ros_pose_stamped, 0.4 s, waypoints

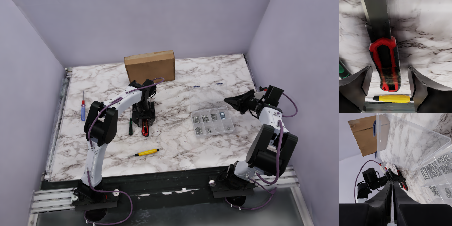R 347 -339 159, 74 48 -47, -41 -23 -88, 0. L 339 78 13, -2 1 -100, 2 -100 -1, 58. Camera -129 -25 949, 48 -3 -88, -9 -100 -2
right_pose: {position: {x: 0.3472, y: -0.3395, z: 0.1594}, orientation: {x: -0.745, y: 0.422, z: -0.241, w: 0.456}}
right_gripper: {position: 0.0000}
left_pose: {position: {x: 0.3394, y: 0.0783, z: 0.0131}, orientation: {x: -1.000, y: -0.011, z: 0.009, w: 0.007}}
left_gripper: {position: 0.0584}

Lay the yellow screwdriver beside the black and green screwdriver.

right_pose: {position: {x: 0.3473, y: -0.3394, z: 0.1596}, orientation: {x: -0.745, y: 0.422, z: -0.242, w: 0.456}}
left_pose: {position: {x: 0.3213, y: 0.0824, z: 0.0642}, orientation: {x: -0.997, y: -0.079, z: 0.023, w: 0.014}}
left_gripper: {position: 0.0590}
